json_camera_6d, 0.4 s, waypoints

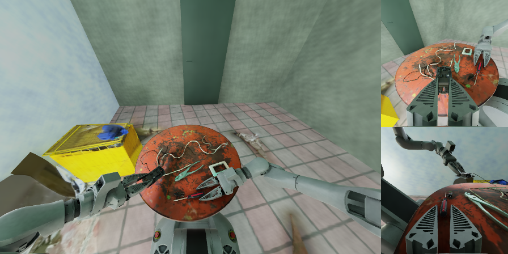R 51 341 546, -91 42 0, -28 -61 75, 39. L -211 253 521, 54 5 84, 71 51 -49, 32. Base. Camera 624, 0 -78 -63
{"right": {"position": [0.051, 0.341, 0.546], "rotation": [-0.310, -0.678, -0.666, -0.278, -0.605, 0.746], "gripper": 0.039}, "left": {"position": [-0.211, 0.253, 0.521], "rotation": [0.451, -0.859, -0.241, 0.707, 0.509, -0.490], "gripper": 0.032}, "base": [0.000, 0.000, 0.000]}

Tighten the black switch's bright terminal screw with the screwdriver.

{"right": {"position": [0.048, 0.343, 0.546], "rotation": [-0.301, -0.684, -0.665, -0.278, -0.604, 0.747], "gripper": 0.039}, "left": {"position": [-0.211, 0.253, 0.520], "rotation": [0.449, -0.860, -0.242, 0.708, 0.508, -0.491], "gripper": 0.000}, "base": [0.000, 0.000, 0.000]}
